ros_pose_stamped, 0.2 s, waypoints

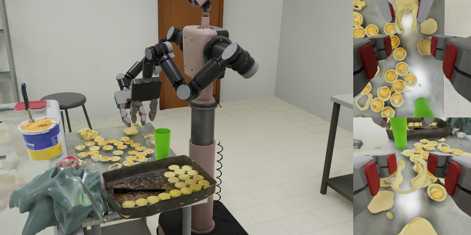R 387 -31 112, 0 91 -41, 100 -1 -3, 58. L 370 44 161, 1 -42 -91, -100 1 -2, 82. Base. Camera 815 1849 845, -31 -89 -34, -94 33 0
right_pose: {position: {x: 0.3872, y: -0.0311, z: 0.1119}, orientation: {x: -0.604, y: -0.585, z: -0.376, w: 0.388}}
right_gripper: {position: 0.0580}
left_pose: {position: {x: 0.3700, y: 0.0441, z: 0.1611}, orientation: {x: 0.686, y: -0.695, z: 0.155, w: 0.146}}
left_gripper: {position: 0.0824}
base: {forward: 0.0000, left: 0.0000, turn_left: 0.000}

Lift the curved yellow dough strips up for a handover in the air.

right_pose: {position: {x: 0.3835, y: -0.0271, z: 0.1117}, orientation: {x: -0.604, y: -0.587, z: -0.374, w: 0.388}}
right_gripper: {position: 0.0575}
left_pose: {position: {x: 0.3700, y: 0.0441, z: 0.1611}, orientation: {x: 0.687, y: -0.695, z: 0.156, w: 0.145}}
left_gripper: {position: 0.0855}
base: {forward: -0.0001, left: 0.0000, turn_left: 0.000}
